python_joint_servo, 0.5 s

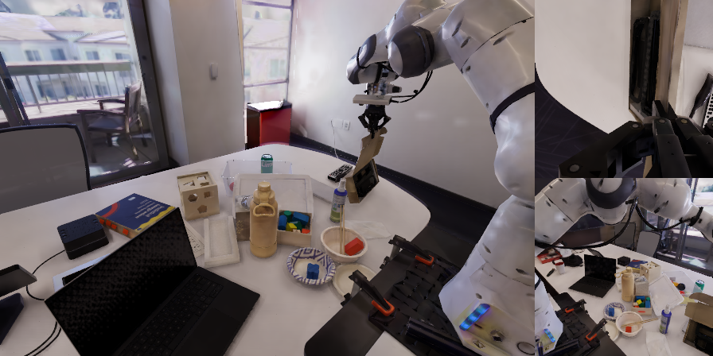R joints -21 53 -33 -70 22 112 27, 536 -507 303, -10 -2 -99, 98 17 -10, 3. Camera 45 526 662, 65 -59 -48, -66 -75 2
arm.servo_j([-0.359, 0.924, -0.574, -1.216, 0.382, 1.961, 0.470])
arm.gripper.move(0.003)

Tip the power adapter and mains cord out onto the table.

arm.servo_j([-0.354, 0.859, -0.577, -1.432, 0.408, 2.119, 0.385])
arm.gripper.move(0.000)
